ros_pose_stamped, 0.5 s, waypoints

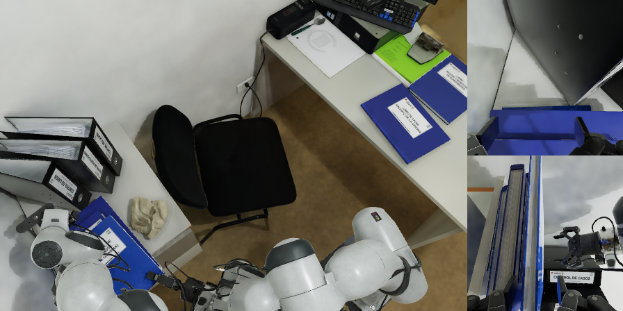R 383 256 73, 83 55 0, 0 0 100, 52. L 700 416 118, 53 6 -85, 10 -100 0, 89. Camera 137 105 1358, 31 -23 -92, -60 -80 0
right_pose: {position: {x: 0.3833, y: 0.2563, z: 0.0733}, orientation: {x: 0.336, y: 0.623, z: 0.623, w: 0.333}}
right_gripper: {position: 0.0520}
left_pose: {position: {x: 0.6997, y: 0.4164, z: 0.1181}, orientation: {x: -0.960, y: -0.047, z: -0.276, w: 0.016}}
left_gripper: {position: 0.0894}

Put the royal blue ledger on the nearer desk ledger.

right_pose: {position: {x: 0.3841, y: 0.2600, z: 0.0687}, orientation: {x: 0.333, y: 0.624, z: 0.623, w: 0.334}}
right_gripper: {position: 0.0517}
left_pose: {position: {x: 0.6995, y: 0.4165, z: 0.1183}, orientation: {x: -0.960, y: -0.048, z: -0.276, w: 0.015}}
